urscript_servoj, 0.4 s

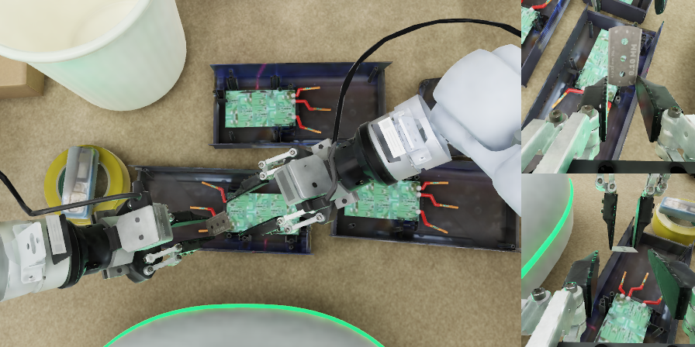R joints -31 72 -24 48 8 27 -71, 351 48 169, -30 82 -49, 94 35 1, 39. L joints 37 -40 46 -83 -30 1 22, 335 98 134, 18 -67 -72, -95 -30 4, 22. Camera 301 1 713, 18 4 -98, 0 -100 -4
servoj([-0.5394, 1.2508, -0.4152, 0.8328, 0.1364, 0.4643, -1.2346]) # right
rq_move(151) # right
servoj([0.6383, -0.6928, 0.8059, -1.4486, -0.5157, 0.0253, 0.3920]) # left
rq_move(195) # left

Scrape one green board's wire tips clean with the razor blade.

servoj([-0.5319, 1.2717, -0.4486, 0.8001, 0.1482, 0.4772, -1.2080]) # right
rq_move(154) # right
rq_move(255) # left
